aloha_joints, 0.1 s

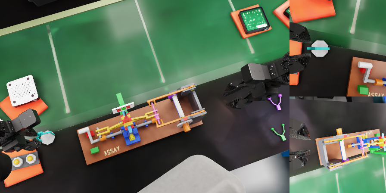R joints -79 -96 93 -126 -35 23 52, 328 -301 207, 9 49 -87, 99 -17 0, 23. L joints -28 57 -39 -91 -10 28 -71, 441 346 59, 4 -25 -97, -99 -15 0, 24. Camera 153 38 1142, 28 -9 -96, -32 -95 0
[-0.485, 0.991, -0.679, -1.587, -0.171, 0.484, -1.237, 0.26, -1.373, -1.673, 1.631, -2.191, -0.607, 0.397, 0.916, 0.25]

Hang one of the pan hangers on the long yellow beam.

[-0.485, 0.991, -0.679, -1.586, -0.171, 0.483, -1.236, 0.23, -1.373, -1.673, 1.631, -2.191, -0.607, 0.397, 0.916, 0.26]
